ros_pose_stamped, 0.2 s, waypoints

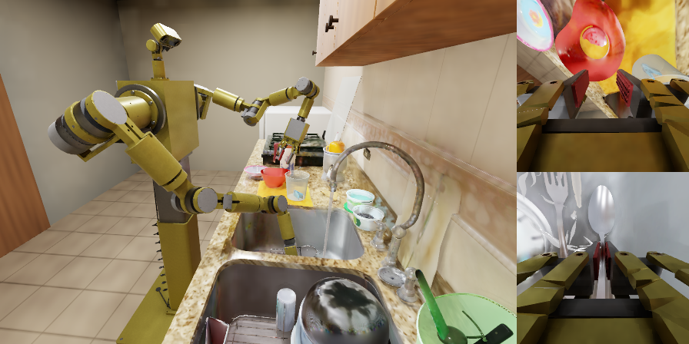R 565 -266 25, 26 -30 -92, -5 -95 30, 7. L 484 207 396, -35 -17 -92, 83 -51 -22, 41. Camera 475 -983 763, -9 93 -34, 100 10 0
right_pose: {position: {x: 0.5654, y: -0.2656, z: 0.0246}, orientation: {x: 0.979, y: -0.003, z: 0.135, w: 0.153}}
right_gripper: {position: 0.0072}
left_pose: {position: {x: 0.4845, y: 0.2074, z: 0.3960}, orientation: {x: -0.847, y: -0.493, z: 0.198, w: 0.016}}
left_gripper: {position: 0.0410}

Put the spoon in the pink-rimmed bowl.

right_pose: {position: {x: 0.5654, y: -0.2652, z: 0.0261}, orientation: {x: 0.979, y: -0.003, z: 0.135, w: 0.153}}
right_gripper: {position: 0.0016}
left_pose: {position: {x: 0.4845, y: 0.2073, z: 0.3960}, orientation: {x: -0.847, y: -0.493, z: 0.198, w: 0.016}}
left_gripper: {position: 0.0428}
